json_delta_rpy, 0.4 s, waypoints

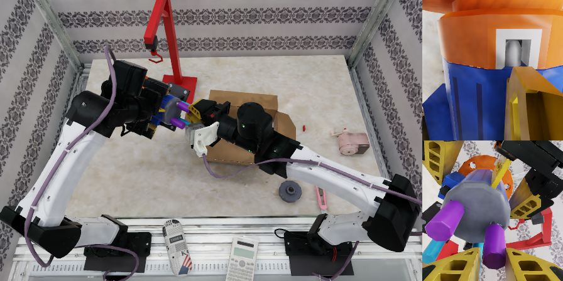R 262 62 343, 55 83 -10, 34 -11 93, 18. L 286 150 321, 56 -30 -77, 68 -36 64, 86. Camera -169 3 956, 49 2 -87, 0 -100 -2

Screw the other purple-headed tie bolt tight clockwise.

{"right": {"position": {"x": 0.1, "y": -0.8, "z": 0.7}, "rotation": {"roll": 19.3, "pitch": 27.9, "yaw": 1.5}, "grip": 0.00}, "left": {"grip": 0.49}}
